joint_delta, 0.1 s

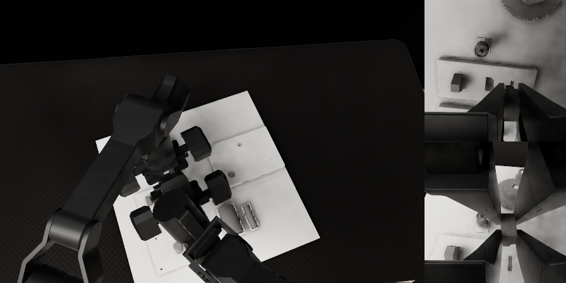R joints 47 110 60 13 18 12, 381 79 74, 75 35 -56, 42 -91 1, 9. L joints -21 128 113 -75 1 -47, 405 91 74, 0 -2 -100, 43 -90 2, 9. Camera 152 4 779, 42 -1 -91, -3 -100 0

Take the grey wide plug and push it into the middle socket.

R498499499502496497518 L500500500500500500494
